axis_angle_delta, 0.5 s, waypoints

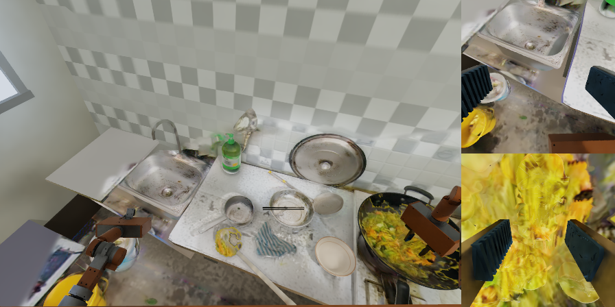R 401 -690 200, -10 -10 -99, -96 -26 12, 51. L 520 374 203, 72 -1 -69, -2 -100 0, 88. Base. Camera 57 0 1017, 72 0 -70, 0 -100 0

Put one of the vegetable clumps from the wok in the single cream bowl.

right position: -0.1 -0.1 -2.6; rotation: 0.96 0.17 0.24 0.2; gripper: 5.0
left rotation: -0.79 -0.45 -0.42 0.1
base: 0.0 0.0 0.0
